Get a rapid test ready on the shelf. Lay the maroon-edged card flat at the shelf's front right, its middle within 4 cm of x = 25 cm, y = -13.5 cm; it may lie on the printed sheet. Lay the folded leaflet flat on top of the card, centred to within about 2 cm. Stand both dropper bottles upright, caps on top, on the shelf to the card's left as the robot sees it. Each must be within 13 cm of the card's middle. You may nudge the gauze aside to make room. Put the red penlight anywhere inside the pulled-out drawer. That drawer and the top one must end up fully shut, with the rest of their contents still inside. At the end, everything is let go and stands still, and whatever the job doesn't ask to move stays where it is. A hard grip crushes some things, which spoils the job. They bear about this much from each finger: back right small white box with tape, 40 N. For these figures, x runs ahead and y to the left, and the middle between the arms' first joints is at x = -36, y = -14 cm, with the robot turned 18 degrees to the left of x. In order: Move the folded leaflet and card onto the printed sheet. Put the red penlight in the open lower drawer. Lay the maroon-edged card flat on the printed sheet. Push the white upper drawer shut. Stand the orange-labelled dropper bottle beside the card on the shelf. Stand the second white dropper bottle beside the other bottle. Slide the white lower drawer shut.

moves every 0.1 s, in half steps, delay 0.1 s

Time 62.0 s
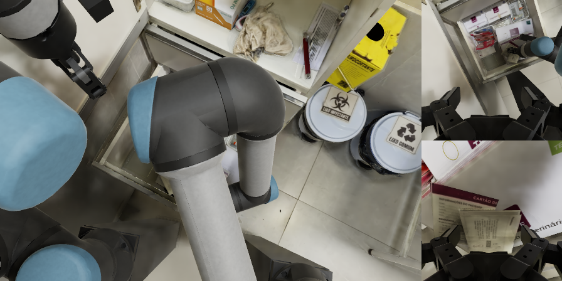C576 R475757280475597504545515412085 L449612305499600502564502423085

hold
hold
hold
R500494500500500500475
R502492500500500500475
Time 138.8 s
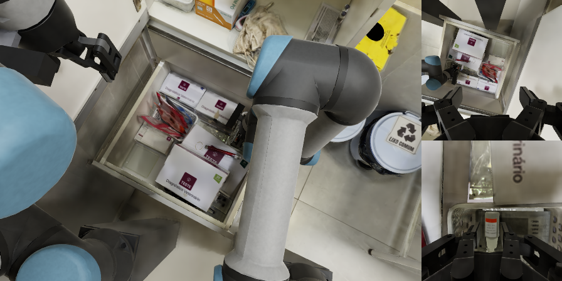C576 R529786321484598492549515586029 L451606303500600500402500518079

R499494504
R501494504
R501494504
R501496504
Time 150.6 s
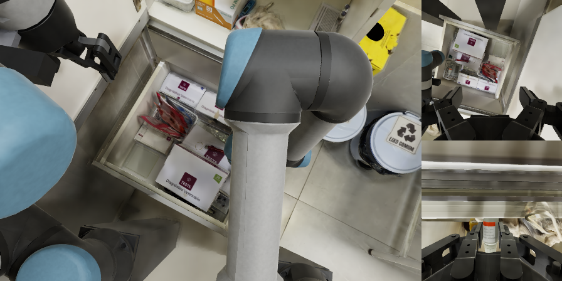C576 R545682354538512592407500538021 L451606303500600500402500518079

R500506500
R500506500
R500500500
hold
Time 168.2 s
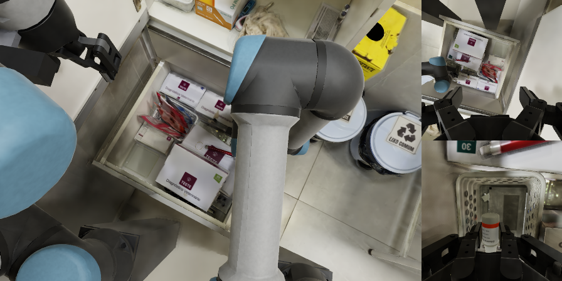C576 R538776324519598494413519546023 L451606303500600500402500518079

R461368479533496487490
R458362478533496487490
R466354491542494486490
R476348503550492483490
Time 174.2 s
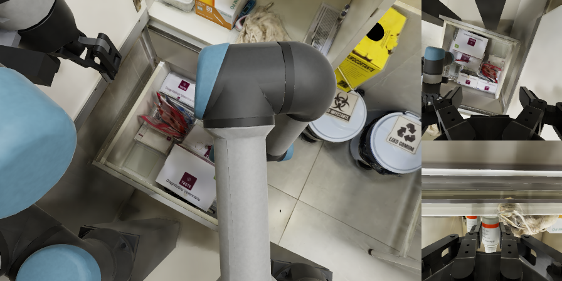C576 R537681352538496592408501538022 L451606303500600500402500518079

R501506504
R500508502
R500508502
R500506502
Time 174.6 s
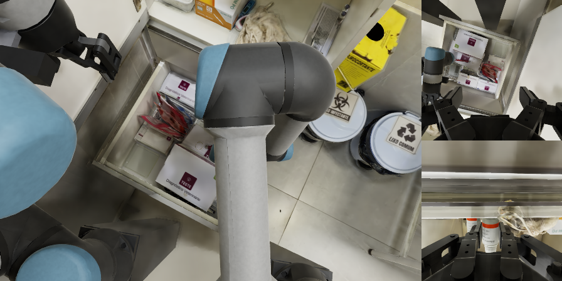C576 R537682352538496592408501538022 L451606303500600500402500518079

R500506502
R500506502
R500500500
hold
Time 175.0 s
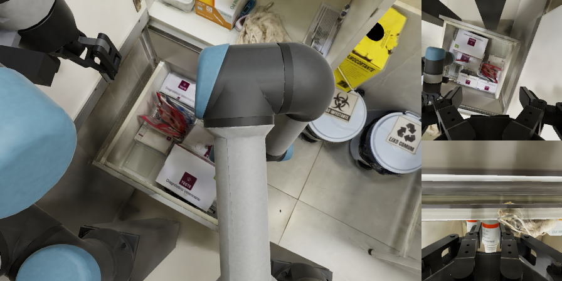C576 R537683352538496592408501538022 L451606303500600500402500518079

hold
hold
R500500500500500500514
R500500500500500500508
R500500500500500500508
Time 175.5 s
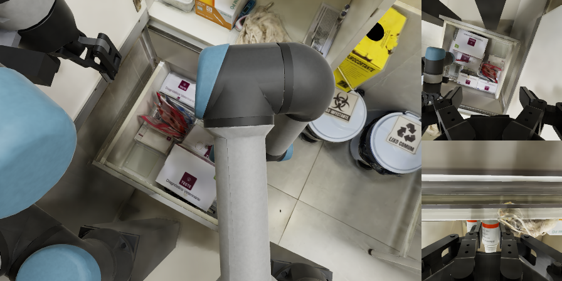C576 R537683352538496592408501538022 L451606303500600500402500518079

R500498498500500500508
R491484479500500500508
R484470460
R469446426
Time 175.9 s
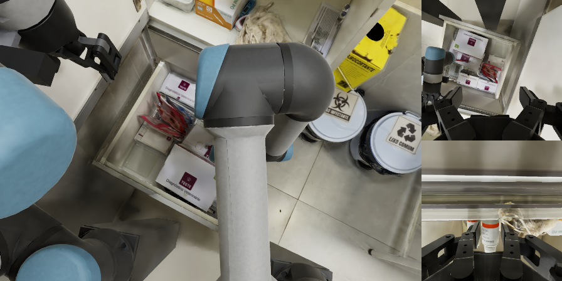C576 R537683352538496592408501538030 L451606303500600500402500518079

R457424399
R463434414
R473448437
R484466462
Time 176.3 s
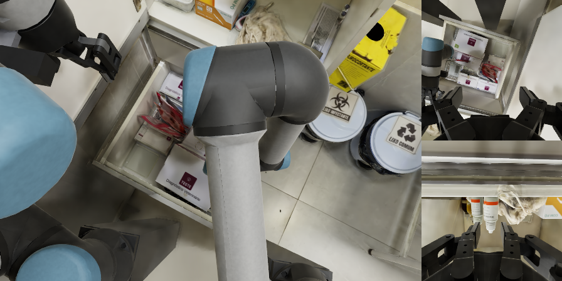C576 R533676342538497592408501538030 L451606303500600500402500518079

R491480481
R495488491
R497490496
R498492498
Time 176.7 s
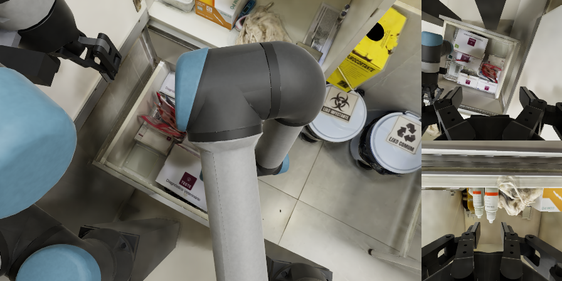C576 R531674339538497592408501538030 L451606303500600500402500518079

R500496500
hold
hold
hold
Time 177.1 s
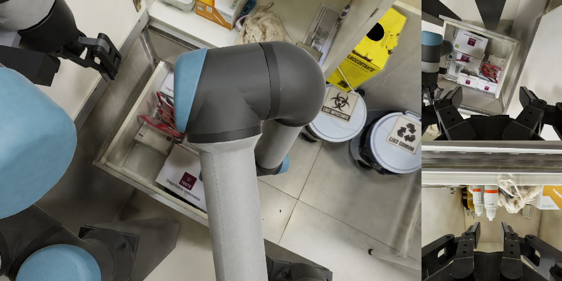C576 R531673338538496592408501538030 L451606303500600500402500518079

hold
R492506501496498501500
R469518498489492506500
R436540491477482511500
R394566477464472517500
R354594454449464524500
R321624421433458528500
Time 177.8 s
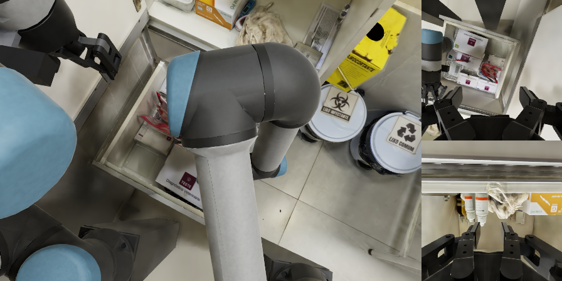C576 R525677337533505594405500533030 L451606303500600500402500518079

R300650375418454532500
R343624389433464526500
R343638347423466525500
R352650301414470522500
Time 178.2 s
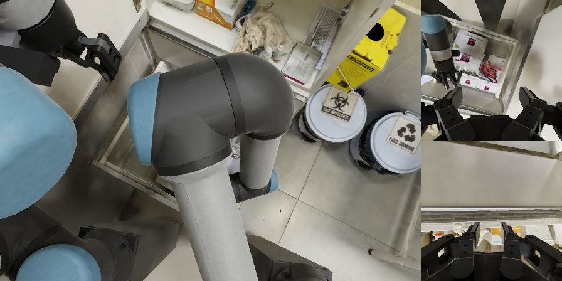C576 R503692327513535593401495516030 L451606303500600500402500518079

R387620330430478516500
R398632280417480514500
R433596330439488509500
R444606278428490504500
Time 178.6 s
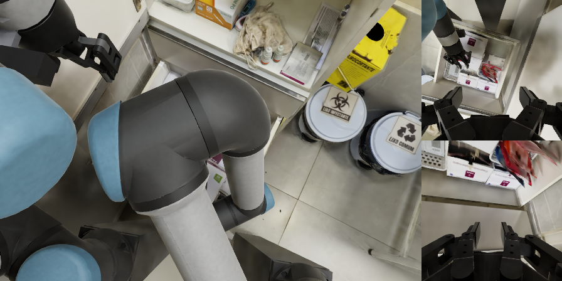C576 R488708305500563578401491507030 L451606303500600500402500518079

R464608232417494500500
R478586275433496498500
R501584241426498490500
R529572227425502485500
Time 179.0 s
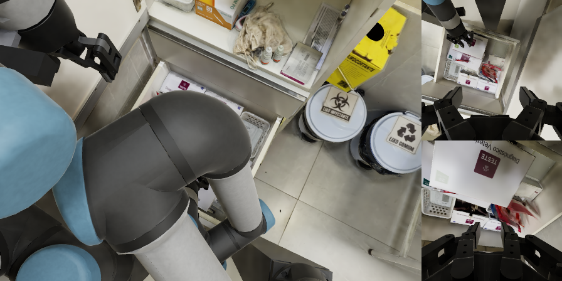C576 R482720278497583555401492506030 L451606303500600500402500518079

R531554281441502486500
R550544275443504482500
R562532287447506479500
R567522305452508479500
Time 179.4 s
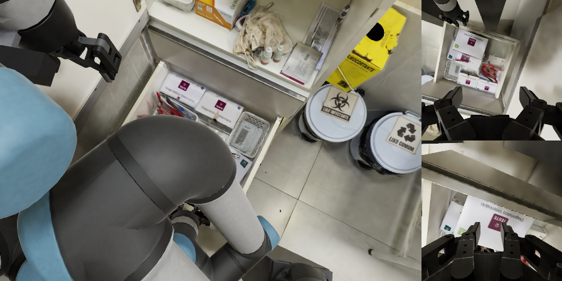C576 R485728250502595531400500508030 L451606303500600500402500518079

R560514342463506481500
R543506393474506488500
R529502435485504492500
R515500465491502495500
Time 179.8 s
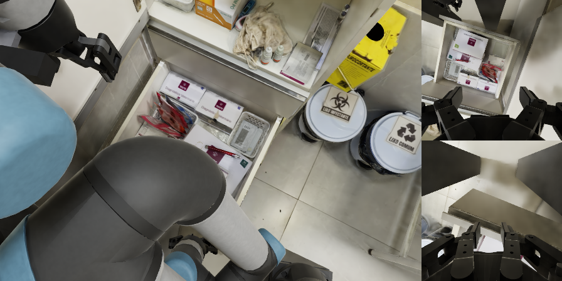C576 R492730231510598515401509510030 L451606303500600500402500518079

R510500482
R505500489
R503500493
R503500495
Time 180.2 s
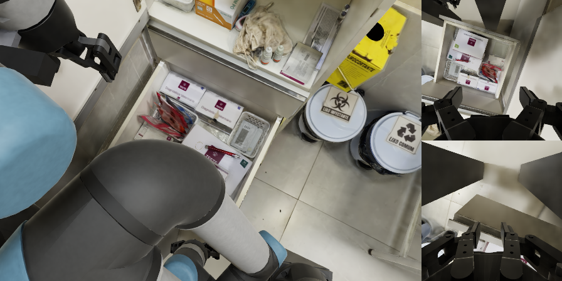C576 R493730228512599513401510510030 L451606303500600500402500518079

hold
hold
hold
hold
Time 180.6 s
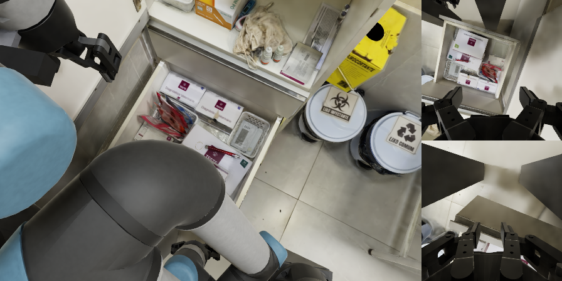C576 R493730227512599512401511510030 L451606303500600500402500518079

hold
R499510504498500498500
R495536511491502495500
R495570519480504489500
R492600527469506484500
R493616533461508481500
R493612533461510481500
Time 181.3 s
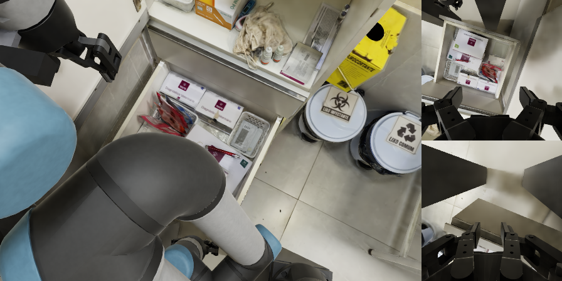C576 R493736229516599505402515511030 L451606303500600500402500518079

R494592529465508485500
R495562521476506489500
R498538512485504494500
R499522506492502497500
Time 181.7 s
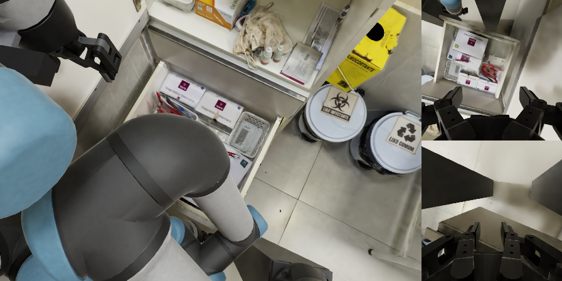C576 R492748232522597491403523511030 L451606303500600500402500518079

R499512504
R498508502
R498504502
hold
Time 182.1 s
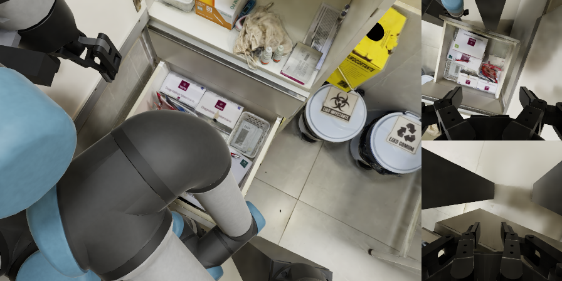C576 R492749233523597488404524512030 L451606303500600500402500518079

hold
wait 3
R506500511
R511500521
R514500524
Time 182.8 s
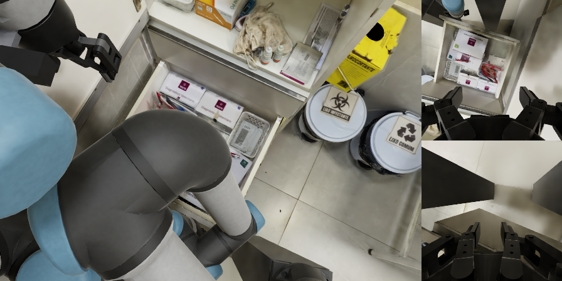C576 R492750233523597488404524511030 L451606303500600500402500518079

R517500532504500499500
R519500536
R522500539506502499500
R522502543508502499500
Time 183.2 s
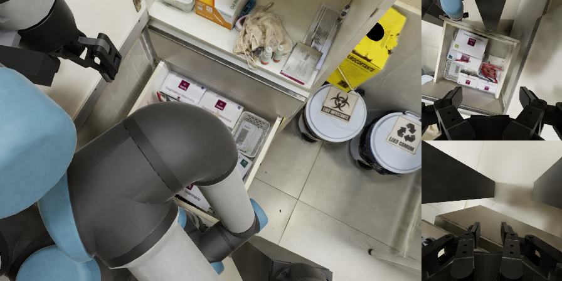C576 R494750237523597488404524512030 L451606303500600500402500518079

R525502545508502499500
R525502545510502499500
R525502547510502499500
R525500547510502499500
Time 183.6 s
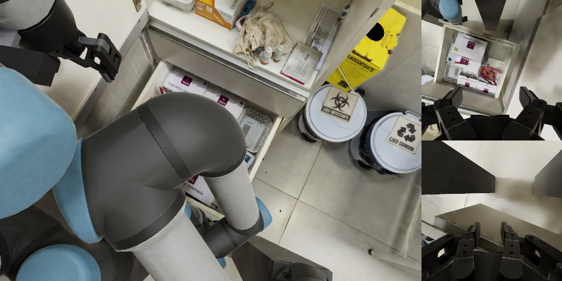C576 R496750242523597491404524513030 L451606303500600500402500518079

R525500547510502499500
R525500547508502499500
R525502547508502499500
R525502547508502499500
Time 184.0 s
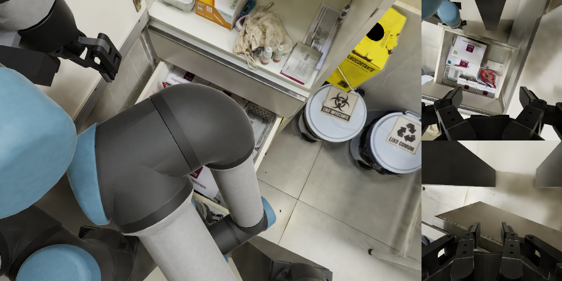C576 R499750247523597494404524515030 L451606303500600500402500518079

R525502547510502499500
R525502547510502499500
R525502547510502499500
R525502547510502499500
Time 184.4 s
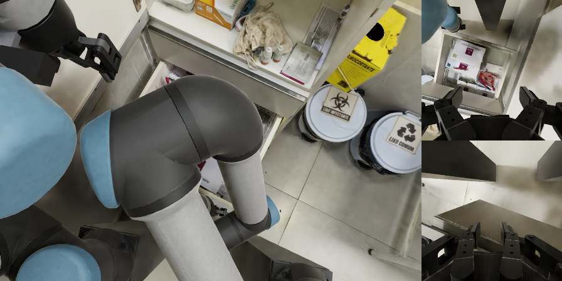C576 R502751252523597497404523516030 L451606303500600500402500518079

R525502547508502499500
R525500547508502499500
R525500547508502499500
R525500549510502499500
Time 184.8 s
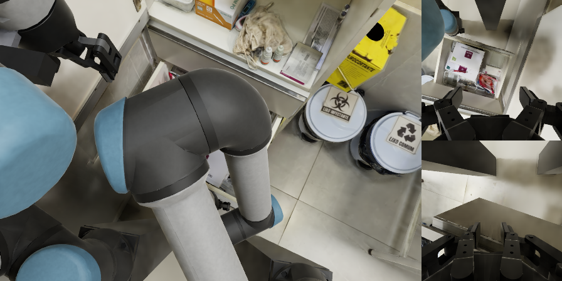C576 R504751258523597500404523518030 L451606303500600500402500518079

R525500549510502499500
R525502549510502499500
R525502549510502499500
R525502547510502499500
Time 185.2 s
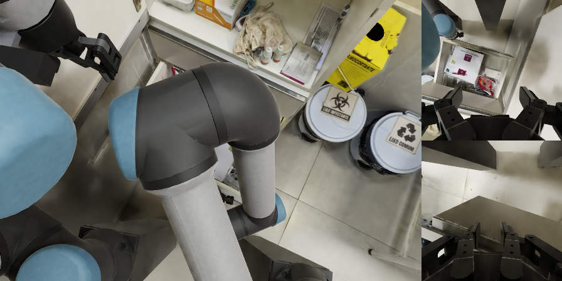C576 R507751263524597503405523520030 L451606303500600500402500518079

R525500547510502499500
R525500547510502499500
R525500547508502499500
R525500549508502499500
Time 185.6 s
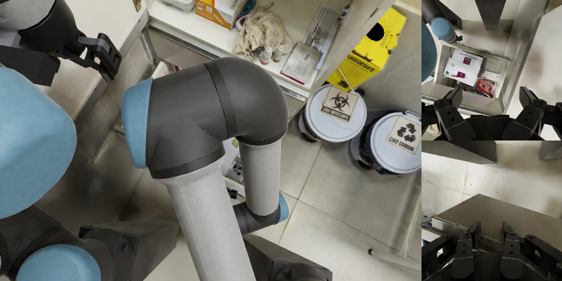C576 R510752268524597506405522521031 L451606303500600500402500518079

R525502549508502499500
R525502549510504499500
R523502549510504499500
R523502547510504499500
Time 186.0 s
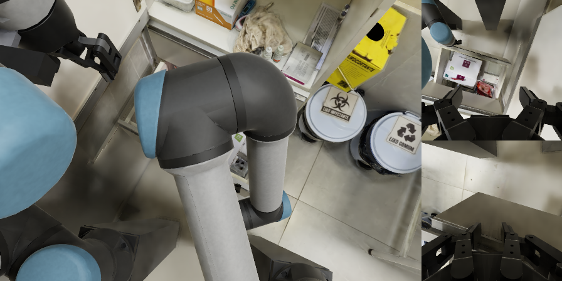C576 R513752274524597509405522523031 L451606303500600500402500518079

R523500547510502499500
R523500547510502499500
R523500549510502499500
R525500549508502499500
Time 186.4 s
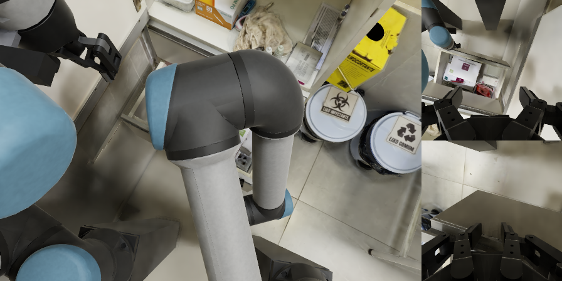C576 R516752279525596512405521525031 L451606303500600500402500518079

R525502549508502499500
R525502549508502499500
R525502549510502499500
R523500547510502499500
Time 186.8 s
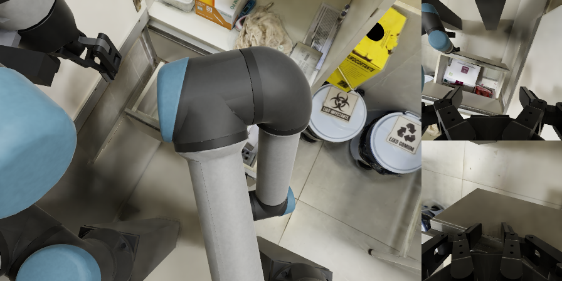C576 R518752284525596515406521526031 L451606303500600500402500518079

R523500547510502499500
R523500547510502499500
R525500547510502499500
R525500549510502501500
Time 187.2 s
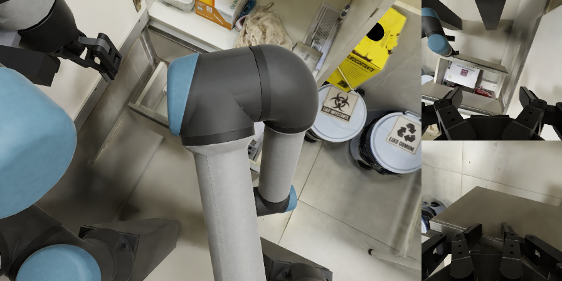C576 R521753290526595518406520527031 L451606303500600500402500518079

R525500549510502501500
R525500549508502499500
R525502547508504499500
R523502547508504499500
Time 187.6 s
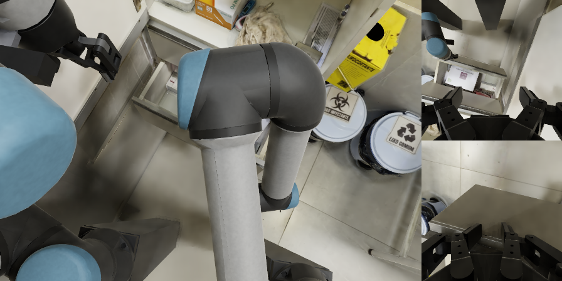C576 R524753295526594521406519529031 L451606303500600500402500518079

R525502547508504499500
R525502547510502499500
R525500547510502499500
R525500547510502499500
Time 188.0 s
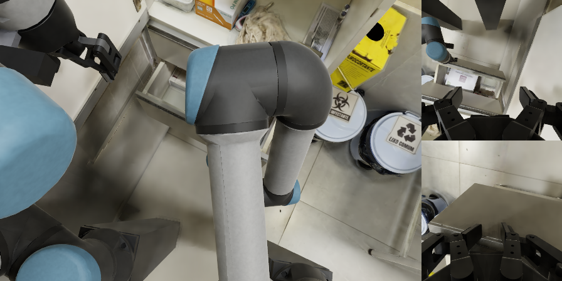C576 R527753301526593524407519531031 L451606303500600500402500518079

R525500547508502499500
R525500547508502499500
R525500547508502499500
R525502545508502499500
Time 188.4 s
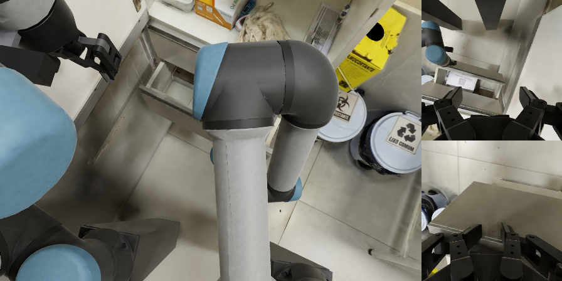C576 R529753306527592527407518532031 L451606303500600500402500518079

R525502545508502499500
R525502545508504499500
R525502545510504499500
R525502545510504499500
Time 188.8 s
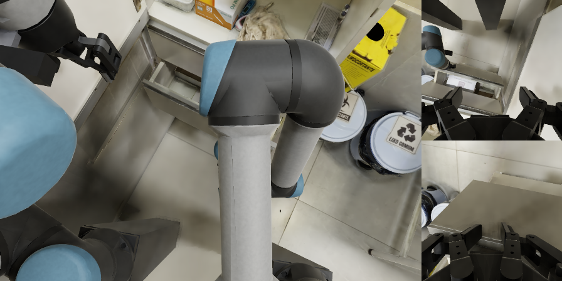C576 R532753312528591530407517533031 L451606303500600500402500518079

R525502545510502499500
R525502547508502499500
R525500547508502499500
R525500545508502499500
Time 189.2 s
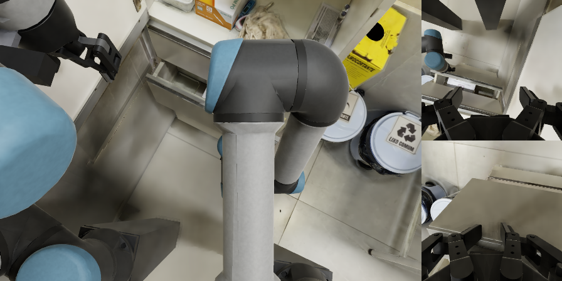C576 R535754317528590533408516535031 L451606303500600500402500518079

R525502545508502501500
R525502545508502501500
R524502543508502501500
R522502541508502499500
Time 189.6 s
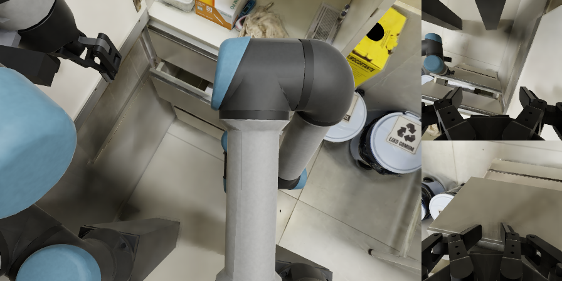C576 R538754322528589536408515536031 L451606303500600500402500518079

R522500537508502499500
R519500536508502499500
R519500532506502499500
R516500530506502499500
